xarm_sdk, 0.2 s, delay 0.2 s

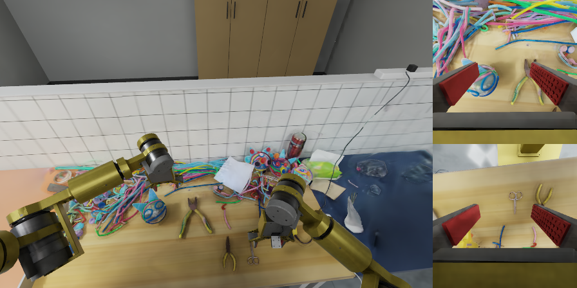R 359 -188 131, 0 -1 -100, 0 100 -1, 81. L 589 202 151, 25 4 -97, 18 -98 0, 80. Base. Camera 63 0 883, 74 -1 -67, -1 -100 1
right.set_servo_cartesian([358.6, -188.3, 131.3, -179.7, -0.2, 179.9])
right.set_gripper_position(834)
left.set_servo_cartesian([589.0, 201.9, 151.1, 179.9, -14.7, 10.2])
left.set_gripper_position(824)
base.move(0.0, 0.0, 0.0)

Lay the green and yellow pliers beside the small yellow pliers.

right.set_servo_cartesian([358.6, -188.5, 131.4, -179.7, -0.2, 179.9])
right.set_gripper_position(850)
left.set_servo_cartesian([557.8, 119.0, 54.6, 179.8, -14.6, 9.7])
left.set_gripper_position(850)
